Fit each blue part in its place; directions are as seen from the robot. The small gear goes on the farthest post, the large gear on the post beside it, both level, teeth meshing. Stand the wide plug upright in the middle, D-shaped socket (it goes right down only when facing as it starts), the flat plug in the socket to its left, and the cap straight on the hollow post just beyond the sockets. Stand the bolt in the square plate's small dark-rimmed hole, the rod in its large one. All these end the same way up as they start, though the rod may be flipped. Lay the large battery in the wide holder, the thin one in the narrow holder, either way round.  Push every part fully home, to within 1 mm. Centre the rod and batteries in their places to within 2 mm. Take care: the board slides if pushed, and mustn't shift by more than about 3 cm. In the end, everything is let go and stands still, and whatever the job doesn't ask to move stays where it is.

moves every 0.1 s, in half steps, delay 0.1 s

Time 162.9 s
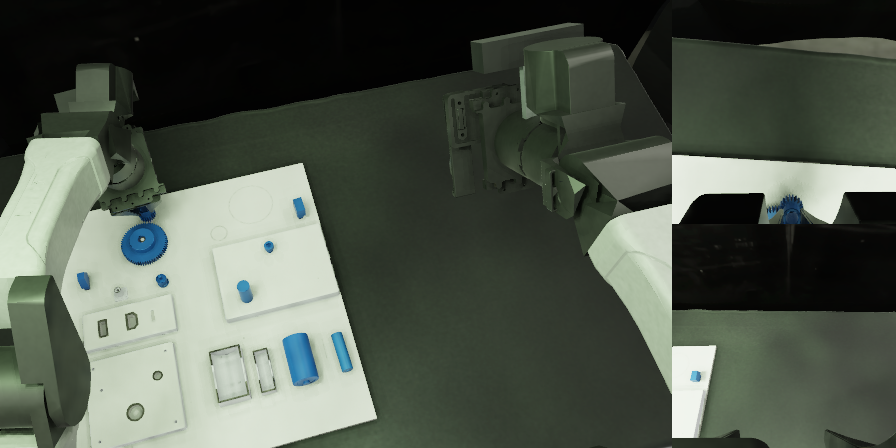C562 R537650349481567572597501524074 L431696360486591539594500533013

hold
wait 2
L501504496
L502508492
L500512492
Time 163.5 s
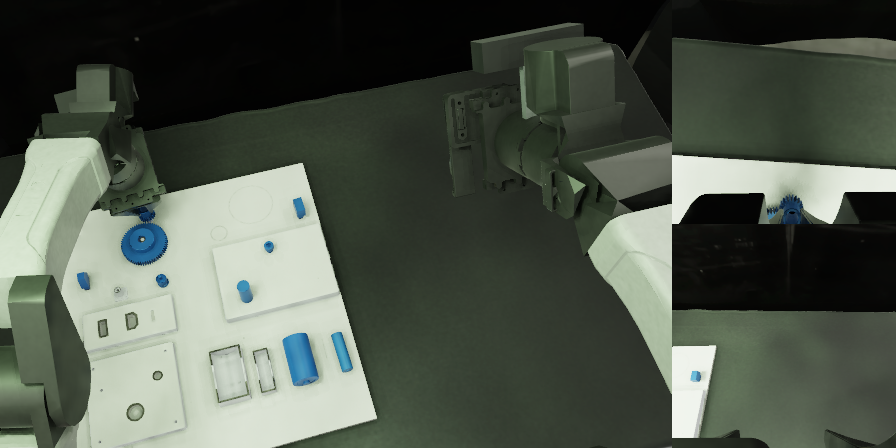C562 R537650349481567572597501524074 L431698360486591539594500533013

L502508494
L501506496
L501504498502500499490
L501504498
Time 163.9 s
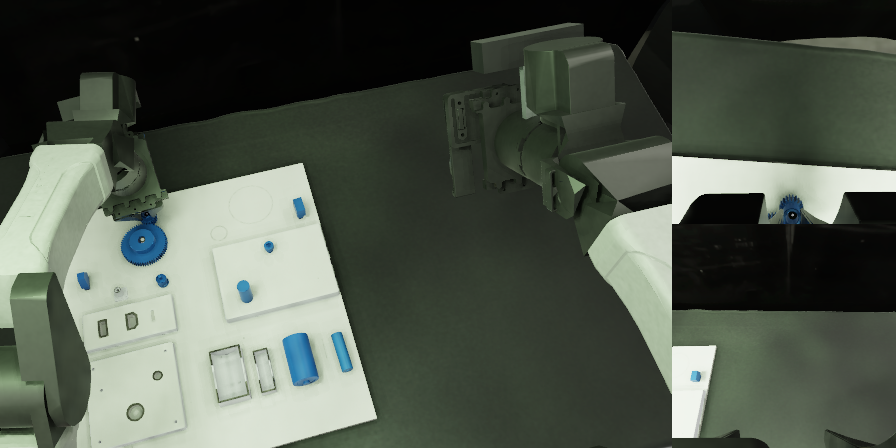C562 R537650349481567572597501524074 L431700360486591540594500533013

L501502496
L502502494
L502502494
L502502494
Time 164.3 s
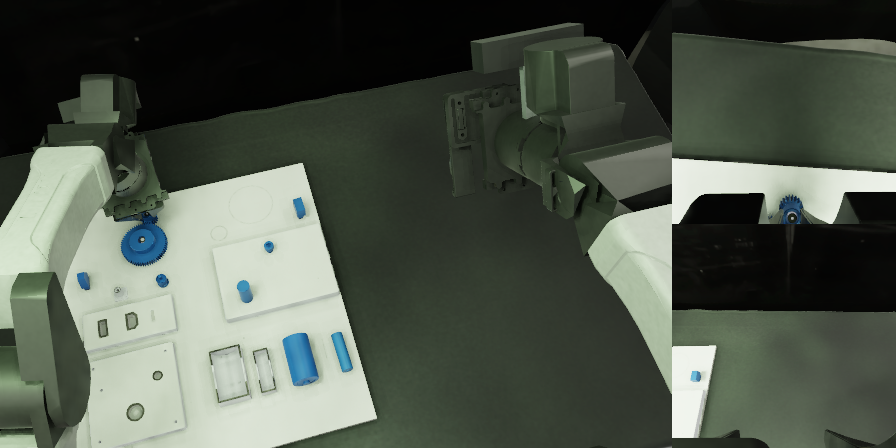C562 R537650349481567572597501524074 L431700361486590541594500533014

L502502494
L502502494
L502502494
L502502494
L502502494
L501500498500500500522
L500496500500500500522
L498454506510500501519
L499412510520500502500
L503398497515502500500
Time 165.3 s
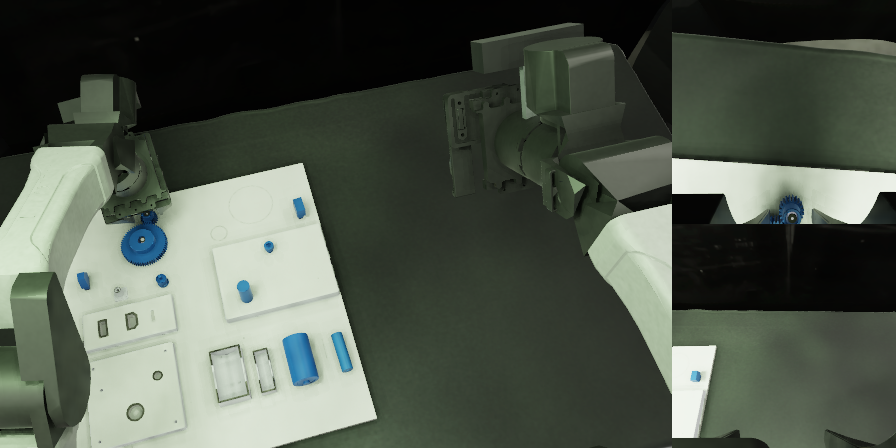C562 R537650349481567572597501524074 L431699360486590541594500534034

L507388485511502499500
L515404465507504498500
L523422459507508498500
L531442434503510497500
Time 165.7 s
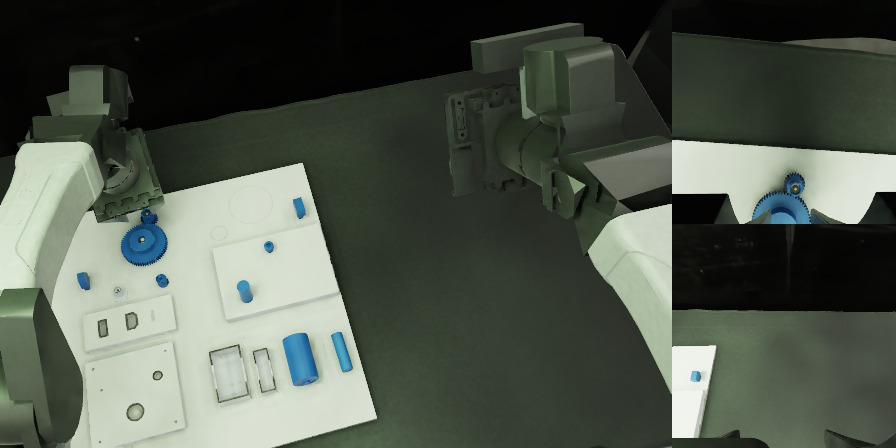C562 R537650349481567572597501524074 L431691355486590540594500534034

L536464415499512496500
L542484419502514494500
L543492434506514494500
L536498457508512494500
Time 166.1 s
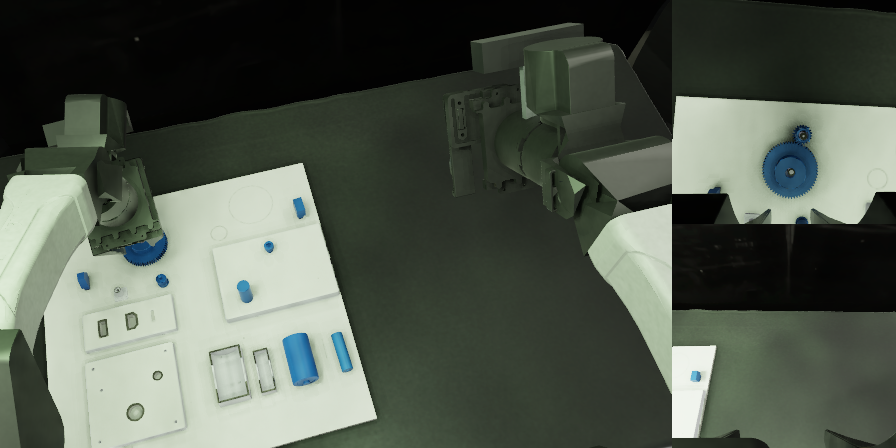C562 R537650349481567572597501524074 L434692341487592537595500531034

L529504473507510496500
L522500490507508496500
L520494496507508496500
L518480503509508497500
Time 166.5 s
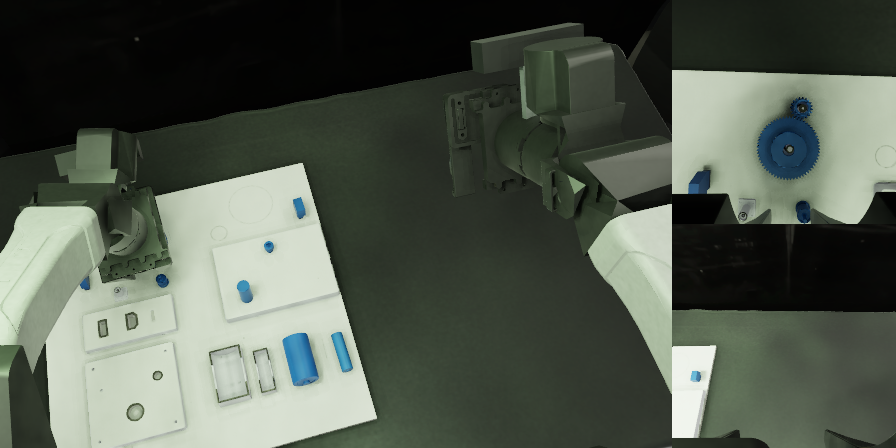C562 R537650349481567572597501524074 L435697338488592537595500530034

L518474503509508497500
L518472503507508496500
L518470503507508496500
L517470505507508496500
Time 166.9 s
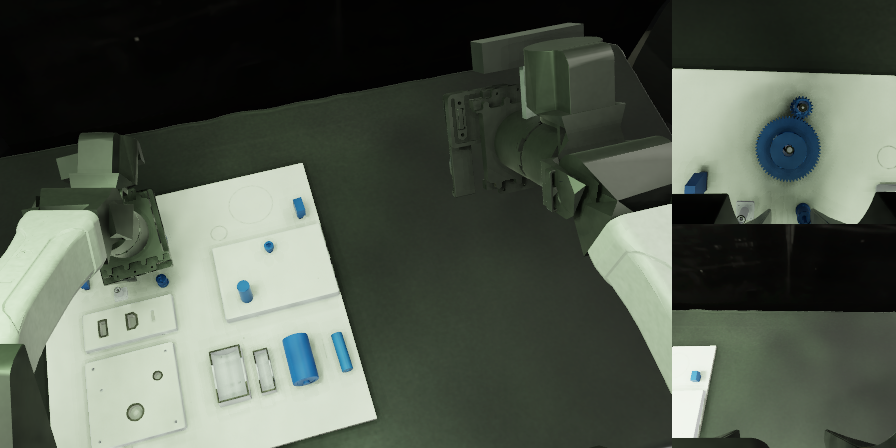C562 R537650349481567572597501524074 L435698338489592537595500530034

L517470505507508498500
L513472504507506498500
L510478503506506500500
L504488501
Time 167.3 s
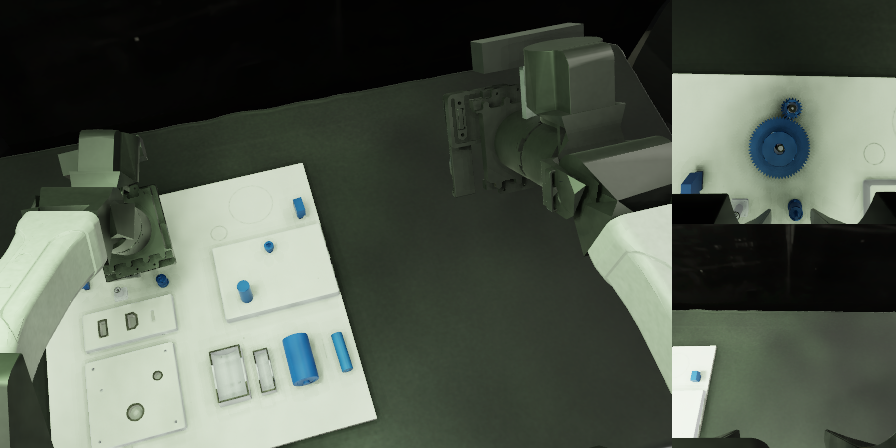C562 R537650349481567572597501524074 L437694338491591541596497528034

hold
hold
hold
hold
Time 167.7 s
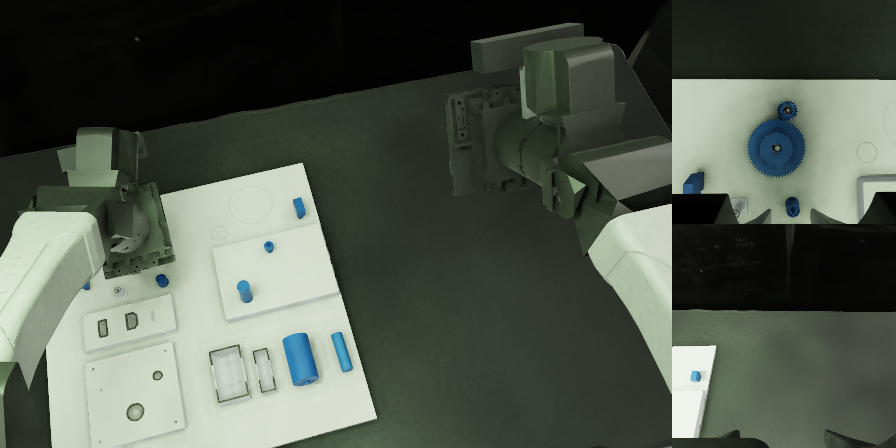C562 R537650349481567572597501524074 L437694338491591541596498527034

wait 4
L503506497
L507510496496500499500
L507516496494500498500
L507524496492500500500
L504534493490500499500
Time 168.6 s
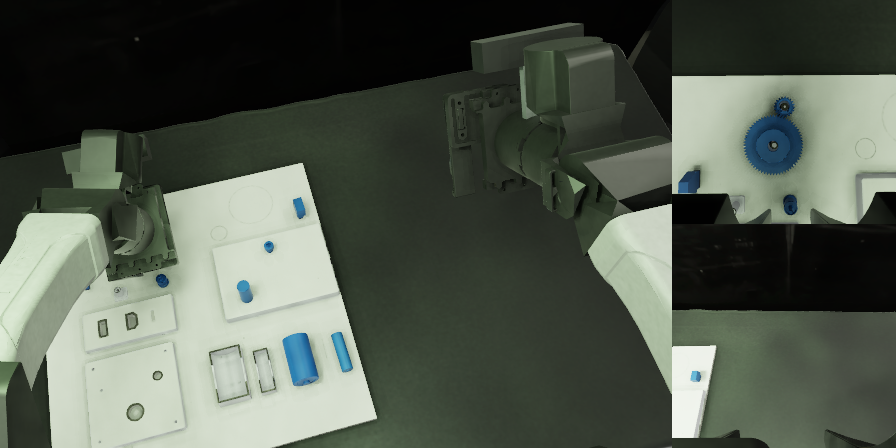C562 R537650349481567572597501524074 L438694338491591541597498526034

L502544492487500500500
L501550490485498500500
L501550490485498500500
L500540492488498498500
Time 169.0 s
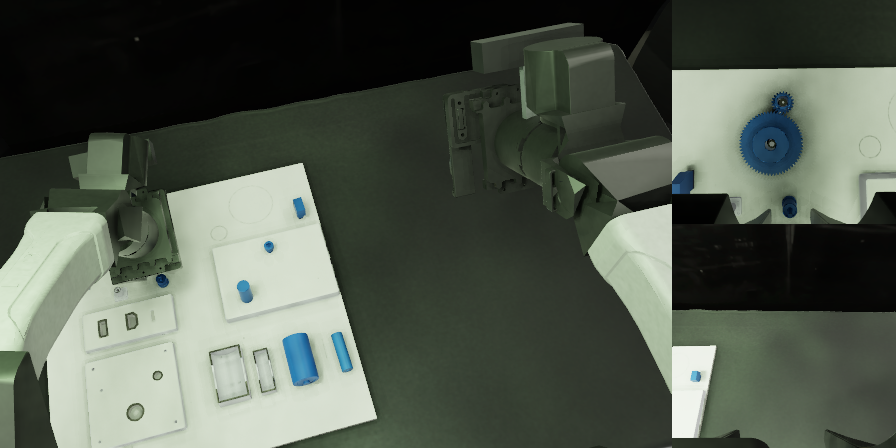C562 R537650349481567572597501524074 L439698337491592537597499525034

L500534492490498499500
L500528494492498500500
L500526494492498500500
L500526494492498500500
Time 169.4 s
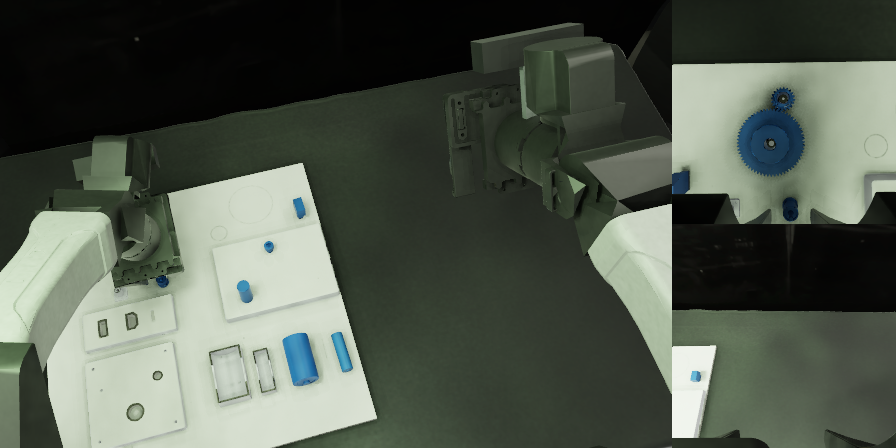C562 R537650349481567572597501524074 L439700337491593536597499525034

L500524494492498500500
L499524496492498500500
L499522496494498500500
L499518496
L500506500
hold
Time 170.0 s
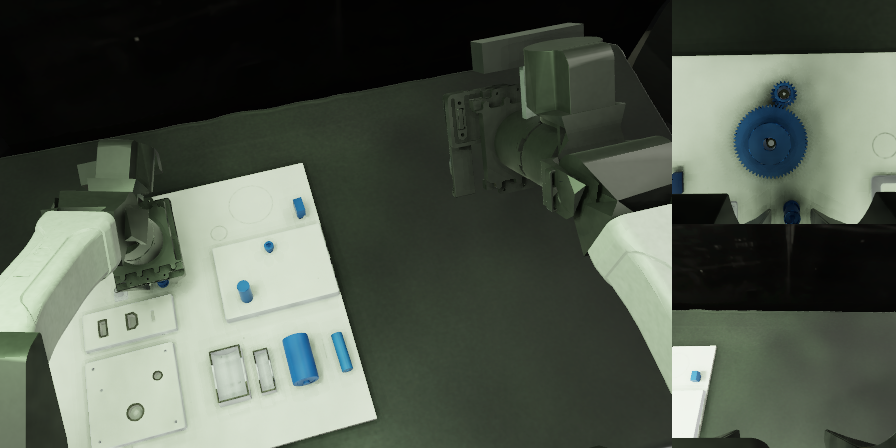C562 R537650349481567572597501524074 L439702336491594534597500525034

hold
hold
hold
hold
L500498500501500498466
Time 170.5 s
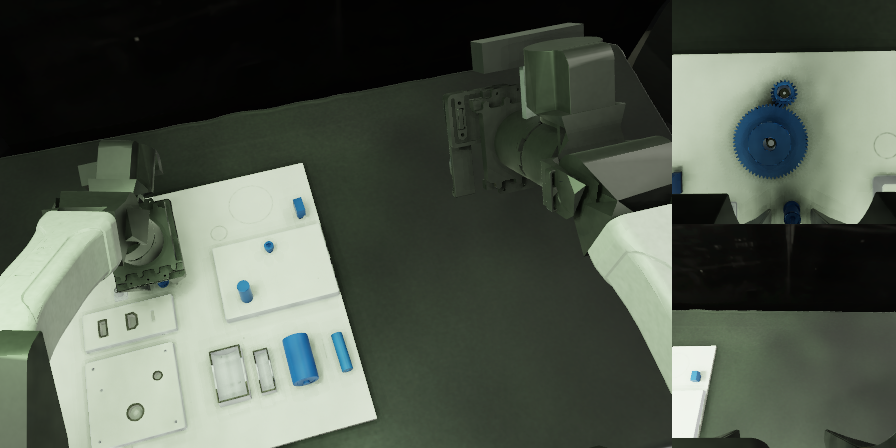C562 R537650349481567572597501524074 L439703336491594533597500526034

L500498500501500498466
L500498500500500500481
L500498500500500500489
L499498502500500500489
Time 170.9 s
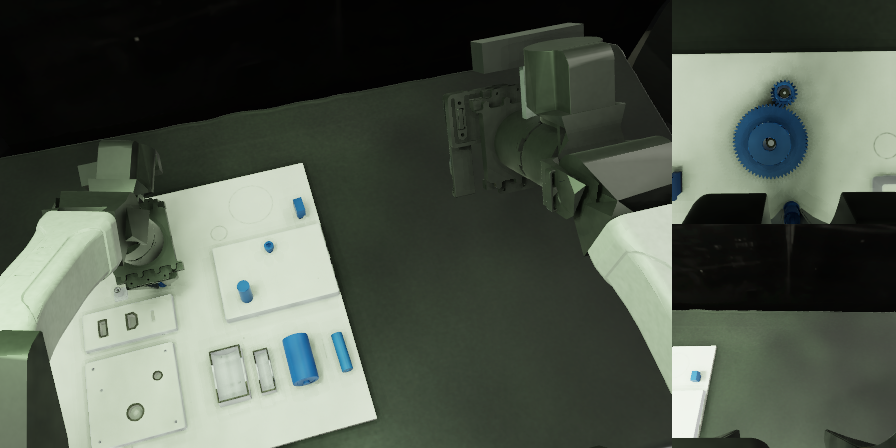C562 R537650349481567572597501524074 L439703336491594533597500526011

L499498502500500500489
L499454510513500500490
L499410518525500499490
L489394509521500494490
L479390502514500488490
L457424497508502473490
L430452495508502461490
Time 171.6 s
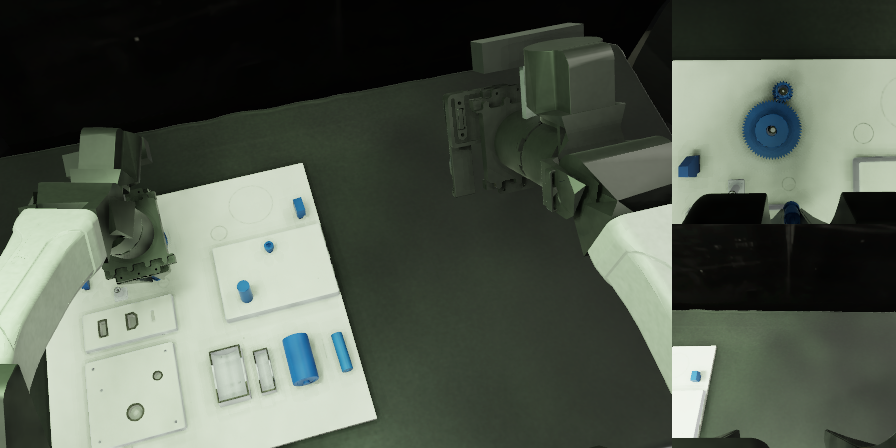C562 R537650349481567572597501524074 L435692334499594534596491528011

L422480489506504454490
L434494490508508452490
L466512500511512466490
L491532503509514478490
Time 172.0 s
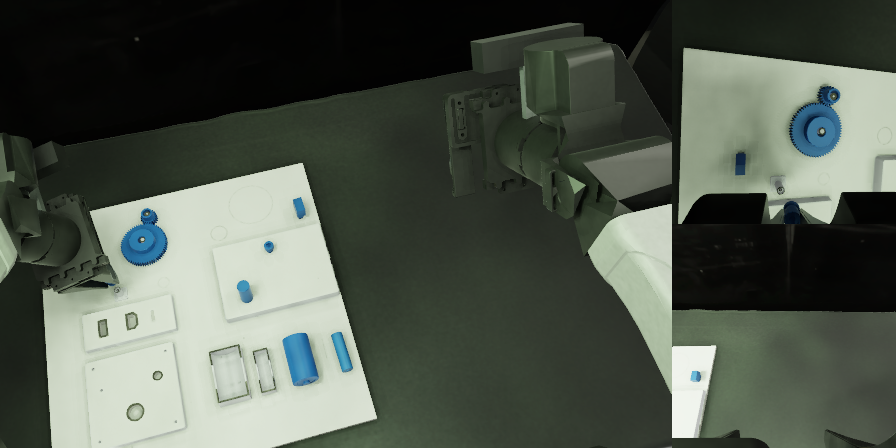C562 R537650349481567572597501524074 L424693332517592536591471531011

L501532504508512488490
L505532497504510493490
L502524494501506496490
L497514495
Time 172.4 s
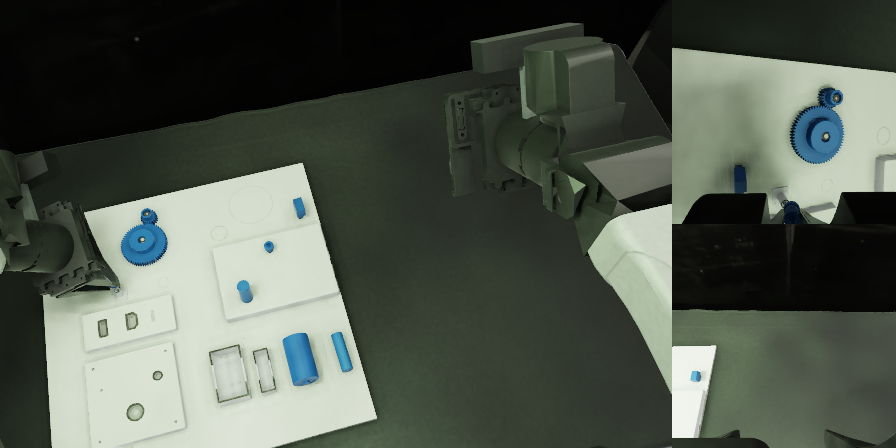C562 R537650349481567572597501524074 L425696332522590537590466527011

L497510497
L494508498
L495508496
L495508496
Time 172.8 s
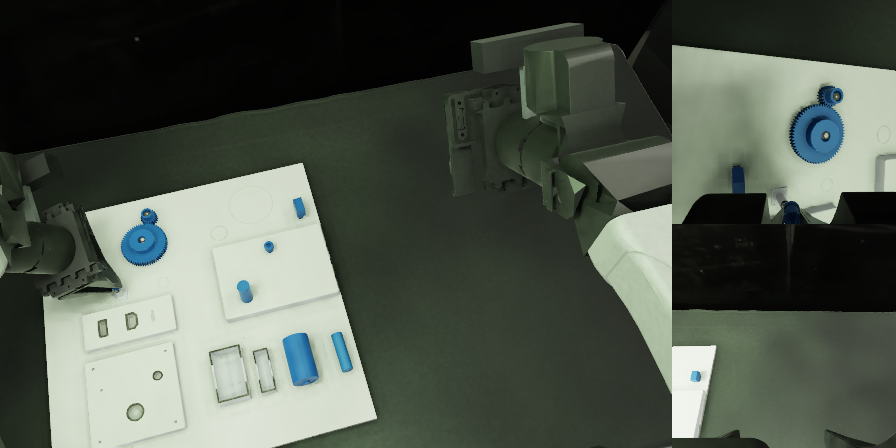C562 R537650349481567572597501524074 L425696332523590537590466526011

L495508496
L494504498
L494502498
L494500498
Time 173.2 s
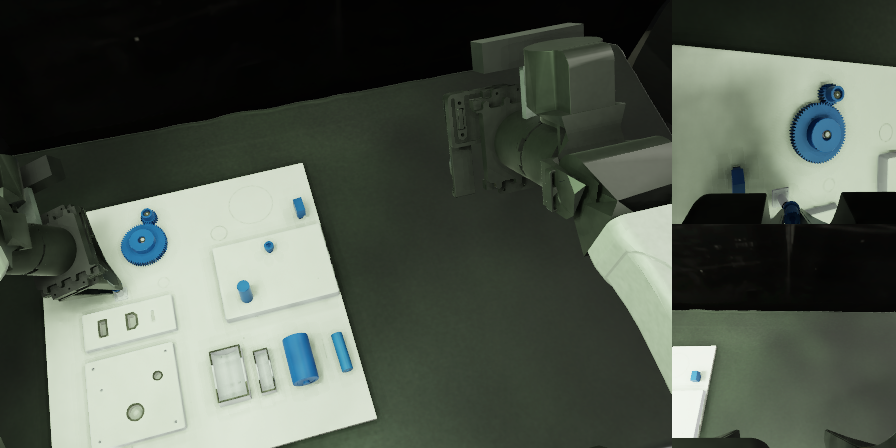C562 R537650349481567572597501524074 L425697332523590537591466525011

hold
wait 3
L499500502
L498500501501500502490
L498504499
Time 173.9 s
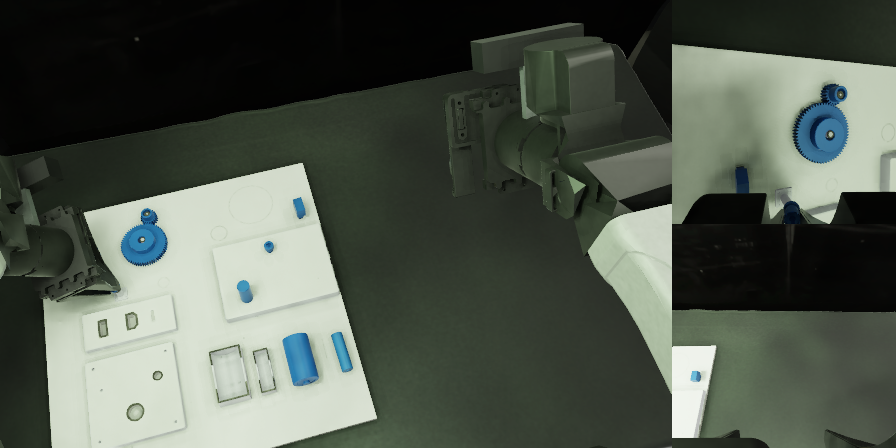C562 R537650349481567572597501524074 L425697332523590537591466525011

L498506499498500501490
L499508498
L498510499496498501490
L498506499
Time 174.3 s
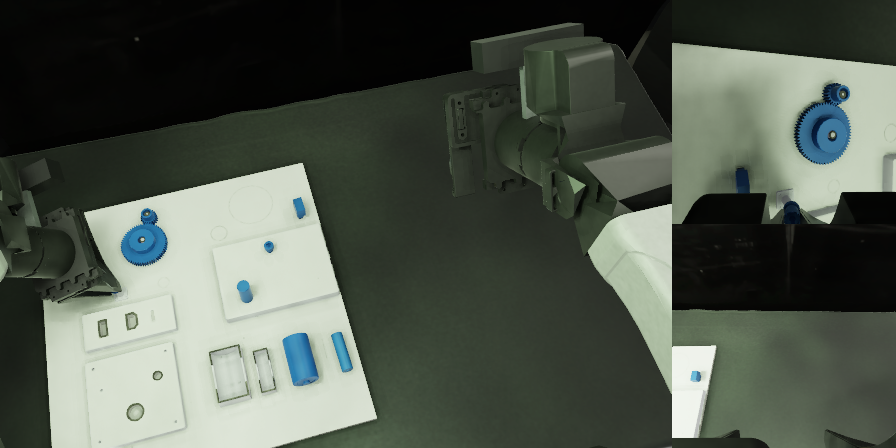C562 R537650349481567572597501524074 L425699332523590537591466526011

L498504499
hold
hold
hold
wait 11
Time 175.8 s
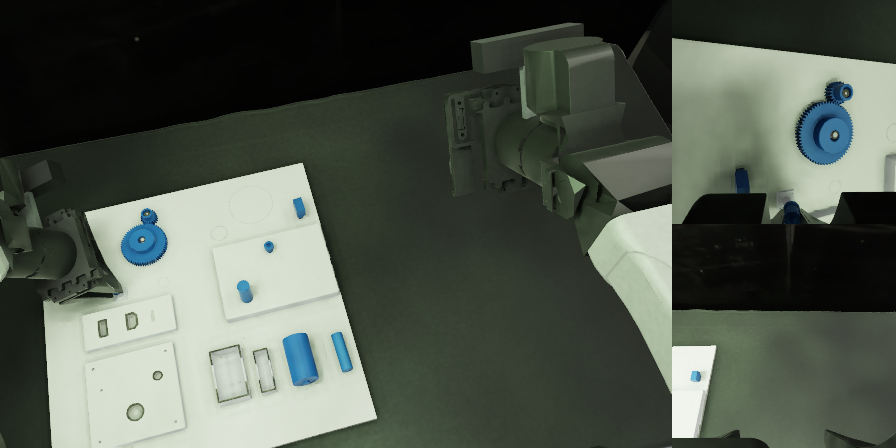C562 R537650349481567572597501524074 L425699332523590536590466526011

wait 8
L504500495497500497490
L510502486494500494490
L508506488495500496490
L505508491496498501490
L505510489494498506490
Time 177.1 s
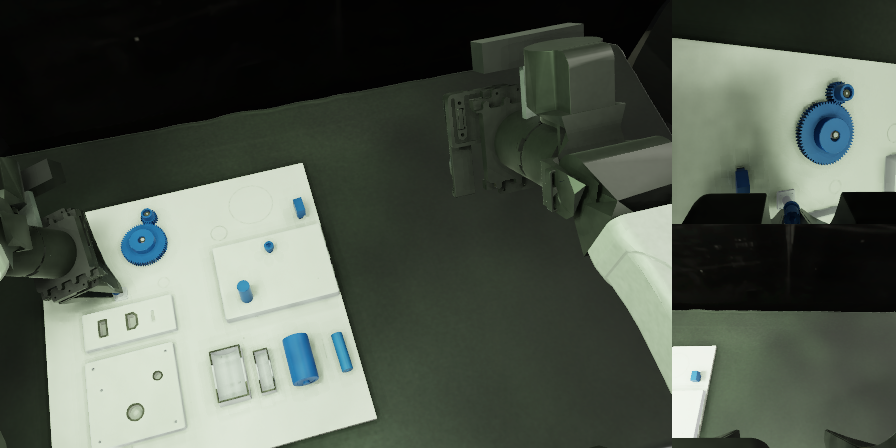C562 R537650349481567572597501524074 L425699332523591535590466527011

L504510489495498511490
L500510485493500517490
L500510485494500521490
L500510485493500523490
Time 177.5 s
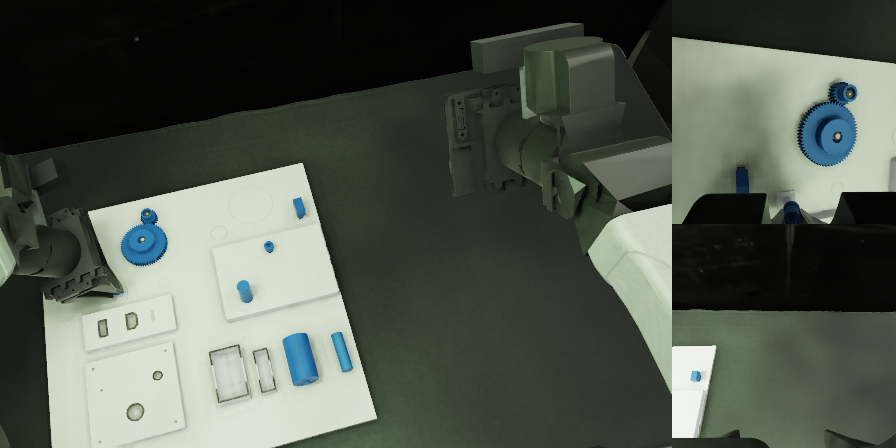C562 R537650349481567572597501524074 L425699332517592534592472528011

L501510484493500523490
L501510484495500524490
L501510484495500522490
L503510484495500522490
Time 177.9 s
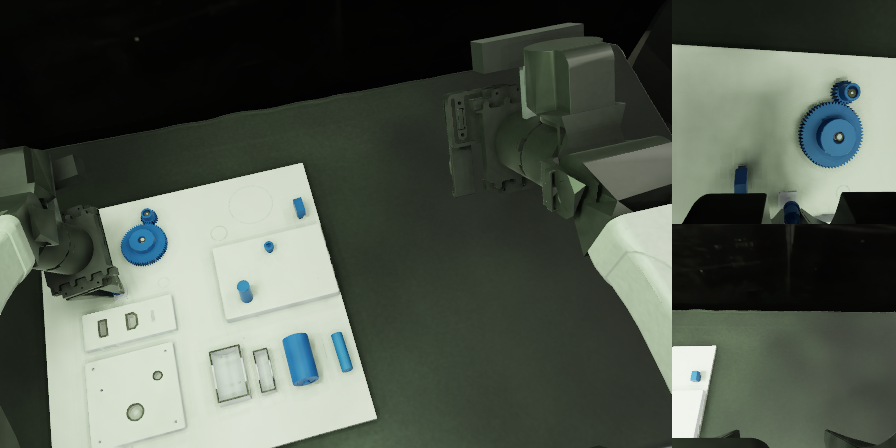C562 R537650349481567572597501524074 L425699332506595532595485527011

L503510484496500520490
L505510483497500516490
L509510484496502513490
L501508490500500513490
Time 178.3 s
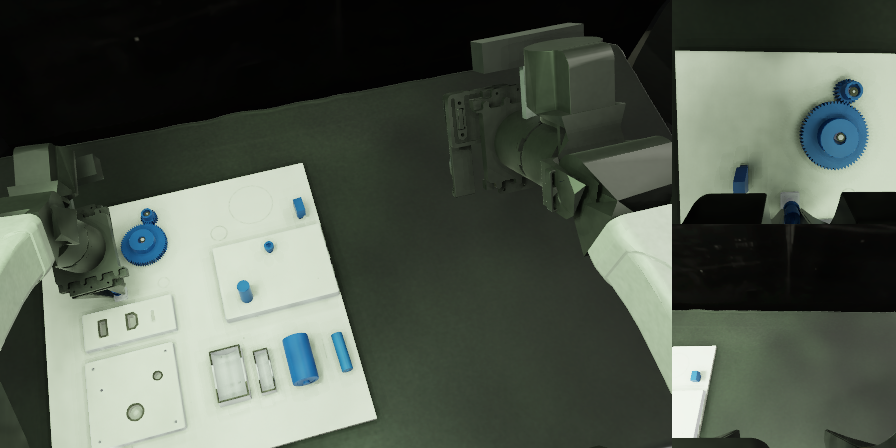C562 R537650349481567572597501524074 L425700332496595531596495526011

L493506496502500513490
L494506494502500507490
L495506494
L499506496
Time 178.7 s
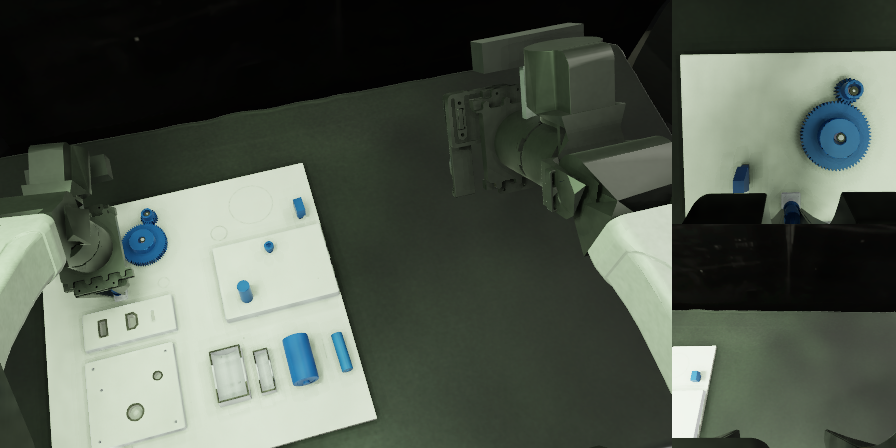C562 R537650349481567572597501524074 L425700332492595531597500526011

L499506496
L499506496
L499506496
L499506496
L499506496
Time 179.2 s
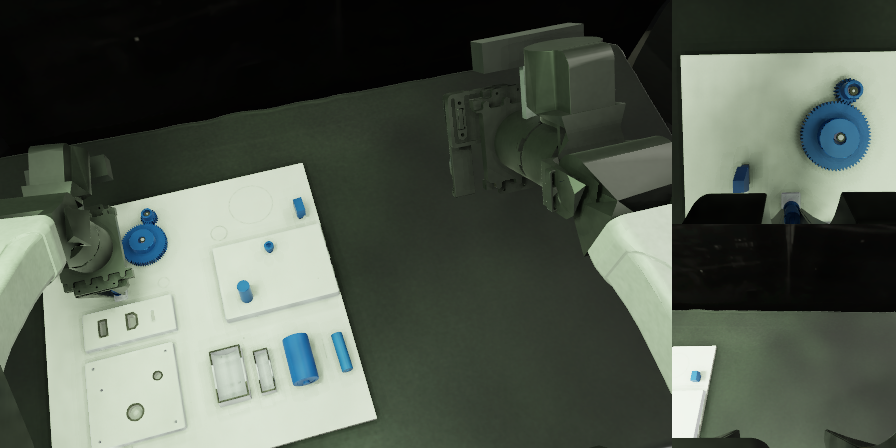C562 R537650349481567572597501524074 L425700332492595531597500526011

L499506496
L499506496
L499502498502500501521
L500498500500500500521
L500456506512500502519
L506416514523502499500
L505396512520502496500
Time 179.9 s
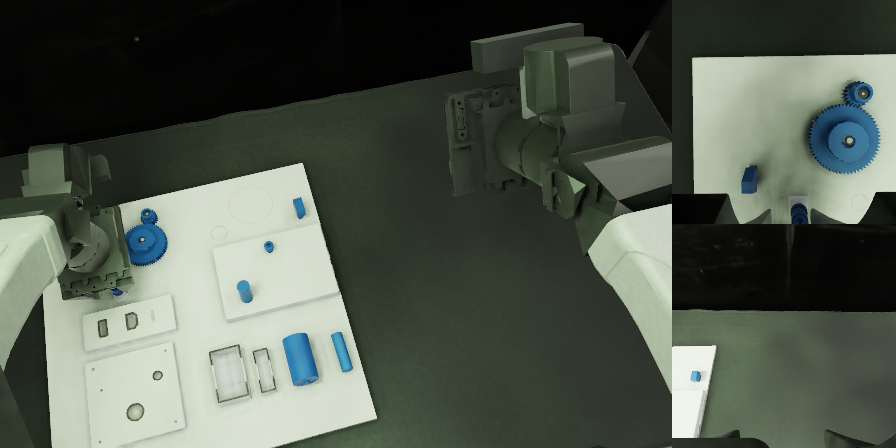C562 R537650349481567572597501524074 L423696332487594533596504527032

L501388509514502494500
L481420521511502493500
L462450530511502493500
L451486529511502493500
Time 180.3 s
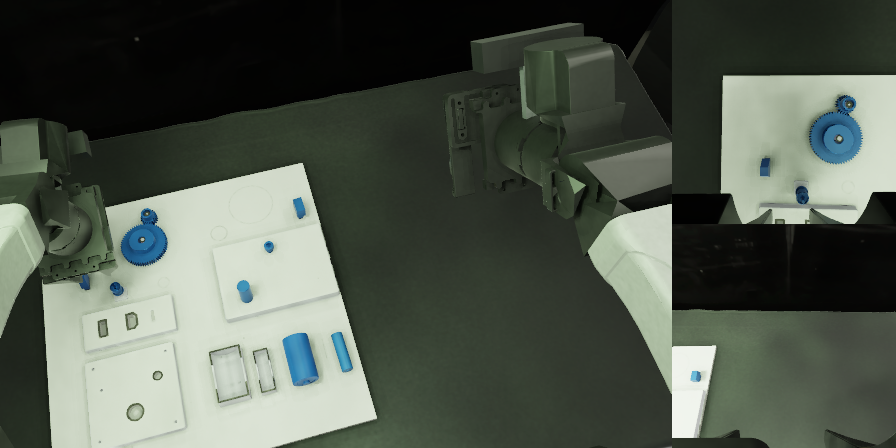C562 R537650349481567572597501524074 L417685334485592537595504530032

L456516528507504492500
L477538520503508490500
L497542518504510489500
L511530512506510487500
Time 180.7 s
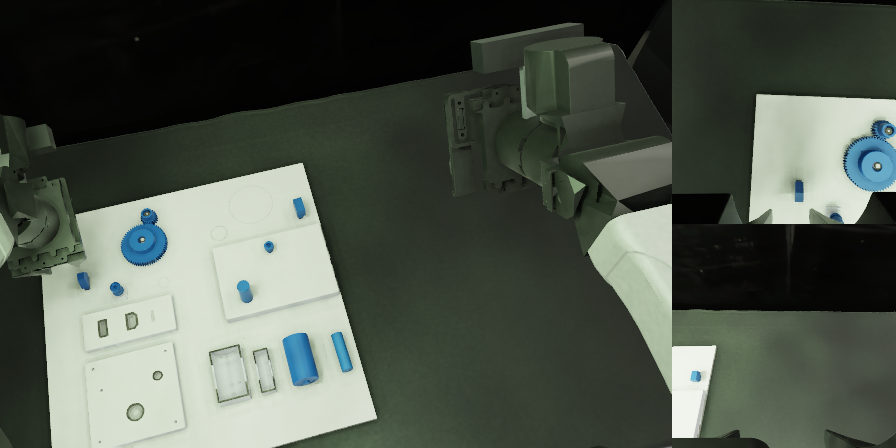C562 R537650349481567572597501524074 L410689337482591538595505531032

L519532500502510486500
L521528494498508487500
L520520496498508487500
L518516497500508487500
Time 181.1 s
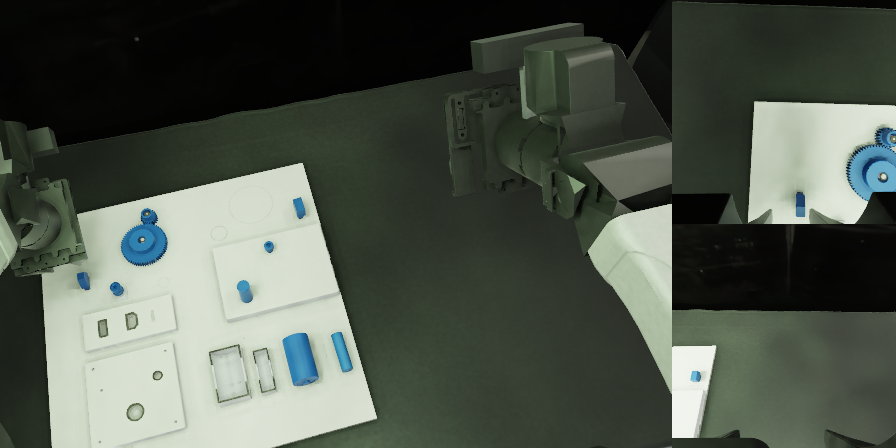C562 R537650349481567572597501524074 L410692338483591539595505531032

L520512498500508487500
L520512498500506487500
L520512498500506487500
L516512496500506487500
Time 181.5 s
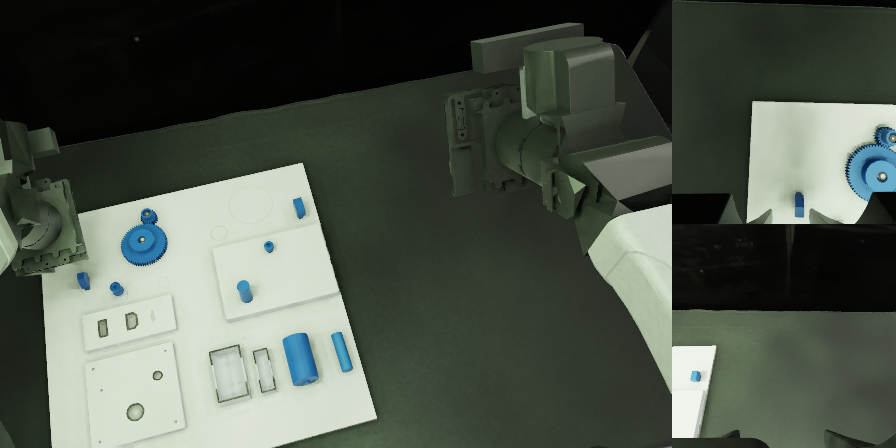C562 R537650349481567572597501524074 L411692338485591539595504530032

L513510498500504492500
L506504500500504494500
L504500501
hold
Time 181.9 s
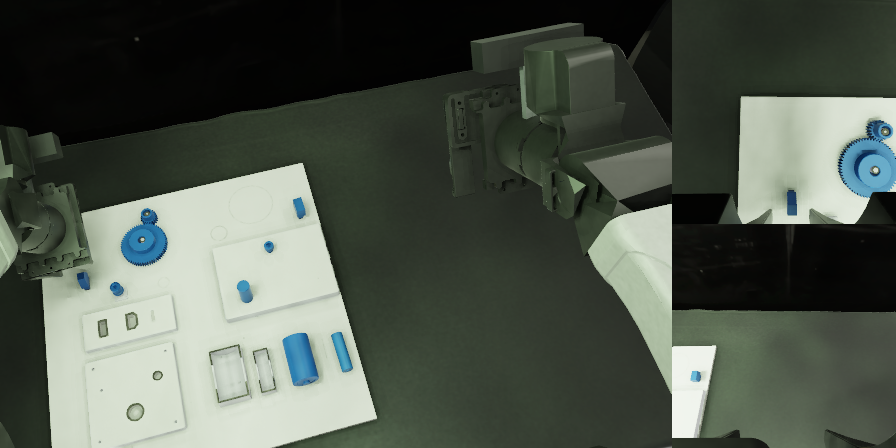C562 R537650349481567572597501524074 L413694337489592539596499528032

hold
L498496501
L498496501
L498496501
L498496501
L498496501
L498496501
L499496502
L499496502
L499496502
L499496502
L499496502
L499496502
L499496502
L500512500498498499500
L501528498492498500500
L501536496490500499500
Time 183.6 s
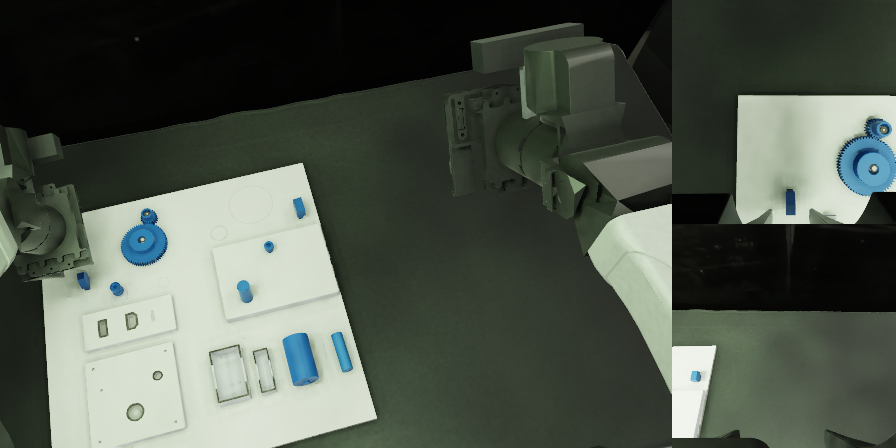C562 R537650349481567572597501524074 L413695337490592537596499527032

L502540494490498499500
L502528494492498500500
L502518494
L501512496
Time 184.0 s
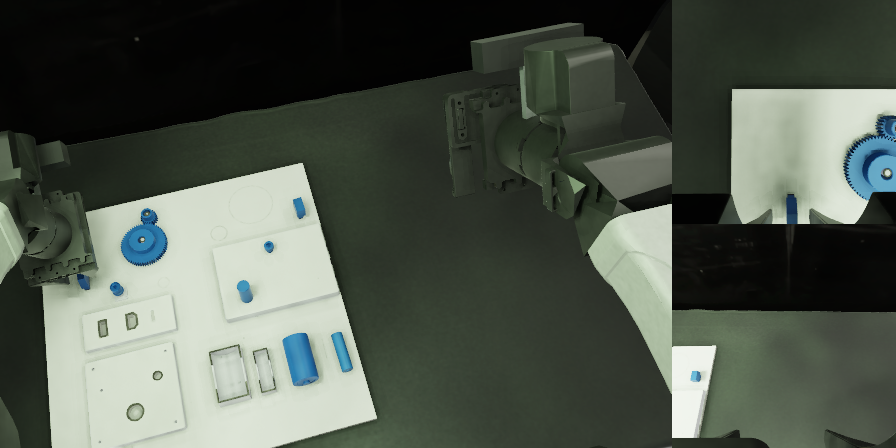C562 R537650349481567572597501524074 L413699336491594534596499527032

L501508496
L501508496
L501508496
L501508496
L502508499
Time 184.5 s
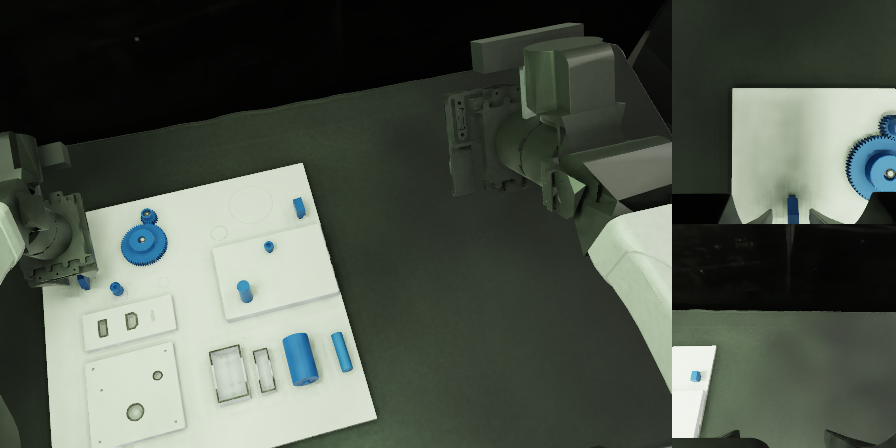C562 R537650349481567572597501524074 L412699336490594534596500528032

L502506499
L502504499
hold
hold
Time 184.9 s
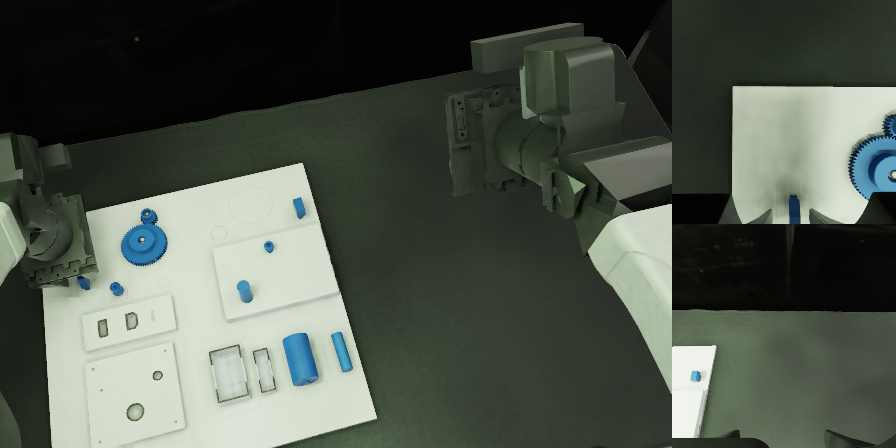C562 R537650349481567572597501524074 L412700336490594533596500528032

L501500498501500498468
L501500498501500498468
L502500499501500498484
L502502499501502498493
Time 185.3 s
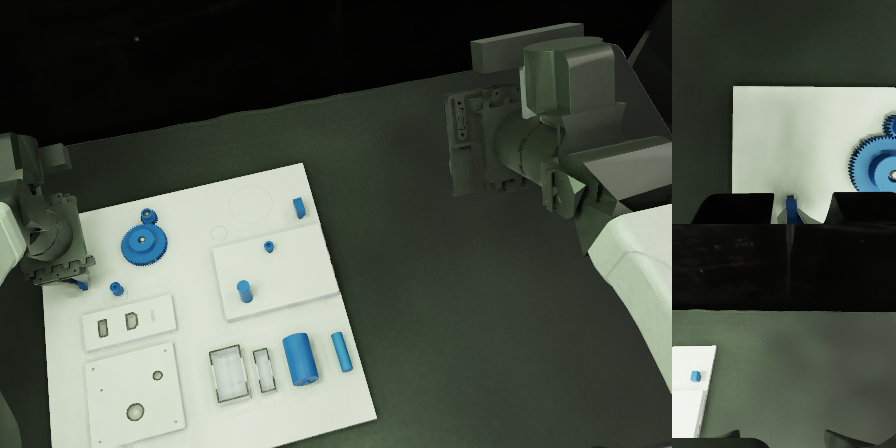C562 R537650349481567572597501524074 L412700336490594533596500528007

L502500499500502500493
L502500499500502500493
L499456504511500504493
L496412511524500505493
L504404495525500499493
L513408479523502492493
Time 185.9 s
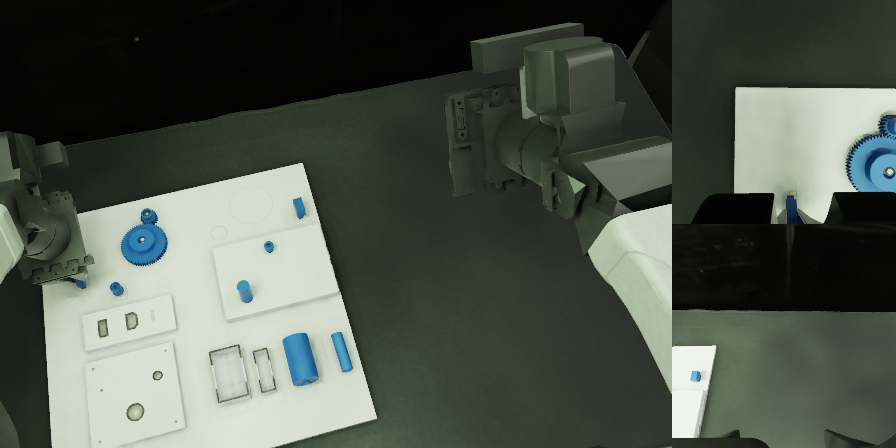C562 R537650349481567572597501524074 L413692336489591540596499528007

L528444448521502479493
L535478425520502468493
L539502420522502463493
L542508431526502464493
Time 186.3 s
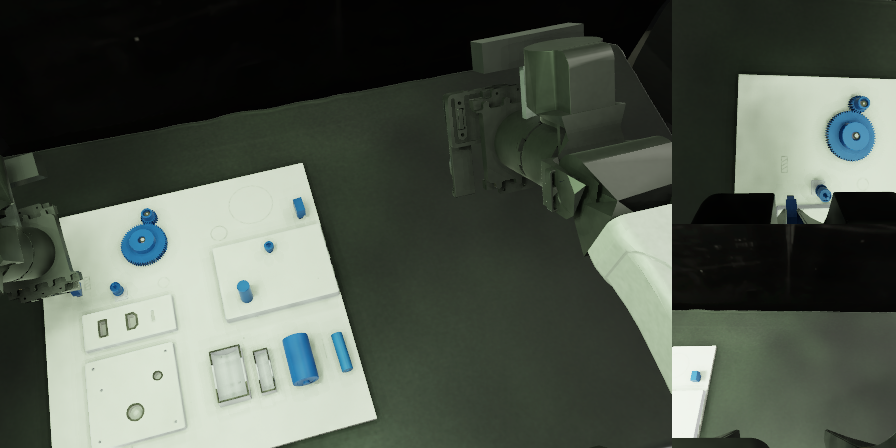C562 R537650349481567572597501524074 L416690325499588547595486528007

L536518459521502473493
L528526477514504481493
L517520493508502488493
L507514496504500493493
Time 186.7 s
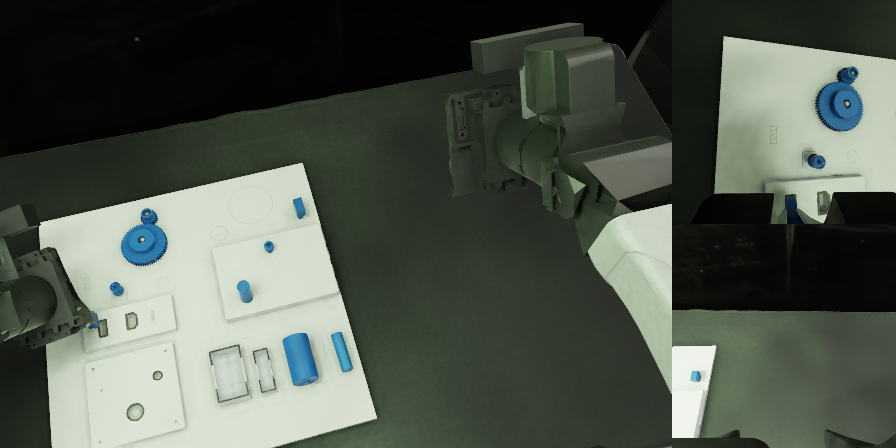C562 R537650349481567572597501524074 L420696320509584553593474525007

L502502501506500495493
hold
hold
L498496499
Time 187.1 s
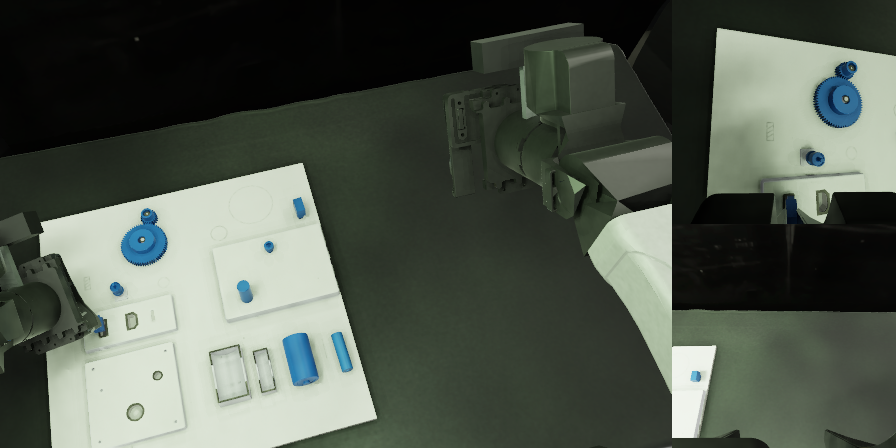C562 R537650349481567572597501524074 L421697320510583554593472525007

L498494501
L498496499
L500496500
L500496500
